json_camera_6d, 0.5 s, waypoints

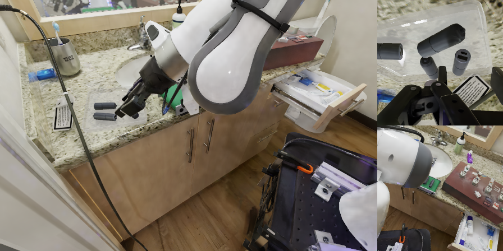R -164 -49 465, -74 45 50, -6 70 -72, 50. Camera 354, 4 -71 -70
{"arm": {"position": [-0.164, -0.049, 0.465], "rotation": [0.673, 0.558, 0.486, -0.061, 0.696, -0.715], "gripper": 0.050}}

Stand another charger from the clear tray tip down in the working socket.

{"arm": {"position": [-0.164, -0.048, 0.466], "rotation": [0.676, 0.555, 0.484, -0.061, 0.697, -0.714], "gripper": 0.050}}
